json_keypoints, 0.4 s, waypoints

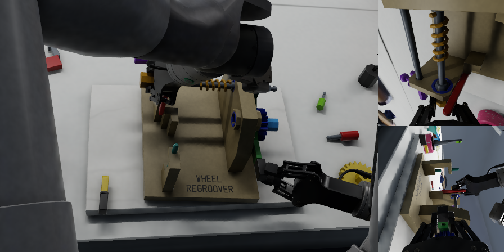R 366 -100 83, 38 92 -7, 7 4 100, 18. L 511 74 127, 50 17 -85, -87 5 -50, 24. Camera 2 203 750, 55 -23 -81, -12 -97 19
{"right": {"points": [319.8, -210.3, 91.2, 364.6, -100.6, 64.3, 367.3, -99.0, 101.9]}, "left": {"points": [450.7, 53.9, 229.4, 491.7, 75.5, 116.6, 529.5, 73.5, 138.4]}}

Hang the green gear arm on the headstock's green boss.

{"right": {"points": [318.9, -202.4, 86.5, 364.3, -91.6, 73.2, 365.7, -91.6, 93.1]}, "left": {"points": [450.8, 54.0, 229.5, 501.9, 75.0, 122.5, 519.3, 74.1, 132.5]}}
